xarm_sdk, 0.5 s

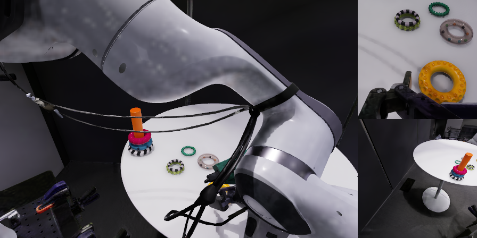R 527 -308 75, 29 74 -61, 95 -30 8, 88. Camera 190 -492 494, 60 64 -48, 72 -69 -2
arm.set_servo_cartesian([527.3, -308.1, 75.0, 172.9, -52.1, 77.9])
arm.set_gripper_position(850)

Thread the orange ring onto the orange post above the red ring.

arm.set_servo_cartesian([535.1, -323.7, 35.5, 179.3, -52.2, 72.8])
